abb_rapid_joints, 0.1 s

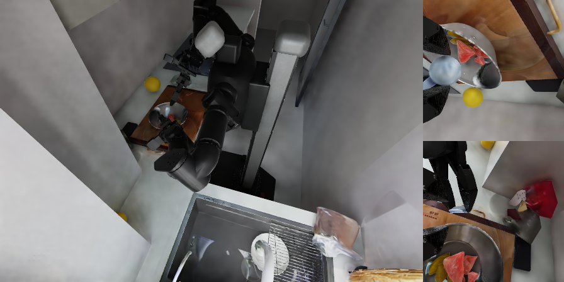R joints 60 -139 -69 -151 -159 -16 -50, 300 62 477, 38 50 -78, 34 -86 -39, 34. L joints 130 80 96 -155 175 -15 3, 326 125 391, 56 -64 -52, 60 -11 79, 44. Camera -134 786 1182, 18 -60 -78, -96 -28 0
T_ROB_R: MoveAbsJ [59.9,-139.2,-69.4,-151.4,-158.7,-16.3,-50.4], vmax, fine, tool0;
T_ROB_R: g_MoveTo 34.3;
T_ROB_L: MoveAbsJ [129.5,80.3,95.7,-154.5,175.5,-14.9,3.0], vmax, fine, tool0;
T_ROB_L: g_MoveTo 44.1;

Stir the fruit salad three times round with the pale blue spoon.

T_ROB_R: MoveAbsJ [60.1,-139.2,-69.5,-151.3,-158.6,-16.3,-50.3], vmax, fine, tool0;
T_ROB_R: g_MoveTo 33.2;
T_ROB_L: MoveAbsJ [129.5,81.0,95.7,-154.6,175.5,-15.8,2.8], vmax, fine, tool0;
T_ROB_L: g_MoveTo 0.0;
